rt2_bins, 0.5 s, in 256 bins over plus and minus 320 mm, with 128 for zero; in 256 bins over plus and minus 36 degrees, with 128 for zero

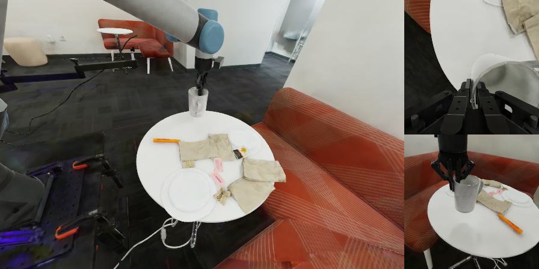R 663 246 168, -1 0 -100, -66 -75 1, 7. Camera 375 -339 484, 35 65 -68, 91 -41 8

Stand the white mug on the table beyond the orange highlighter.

0 125 125 127 128 128 128 255
